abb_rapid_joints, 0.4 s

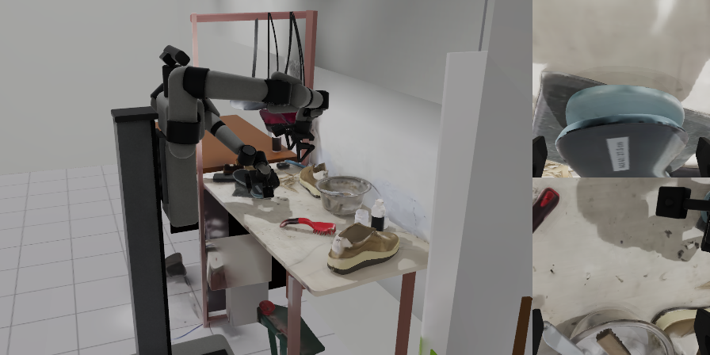R joints -83 21 -78 -73 -6 -48 -64, 423 40 257, -13 21 -97, 2 98 21, 89. L joints -39 51 -77 -107 -60 57 -82, 379 281 36, 5 51 -86, -99 11 1, 88. Camera -363 -1632 837, 35 87 -34, 93 -37 0
T_ROB_R: MoveAbsJ [-83.2,20.6,-77.7,-72.7,-5.8,-47.9,-63.8], vmax, fine, tool0;
T_ROB_R: g_MoveTo 88.7;
T_ROB_L: MoveAbsJ [-39.3,50.8,-77.3,-107.3,-60.1,57.5,-82.5], vmax, fine, tool0;
T_ROB_L: g_MoveTo 88.4;

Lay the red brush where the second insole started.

T_ROB_R: g_MoveTo 90.0;
T_ROB_L: MoveAbsJ [-39.7,51.1,-77.4,-107.6,-59.7,57.2,-82.2], vmax, fine, tool0;
T_ROB_L: g_MoveTo 90.0;
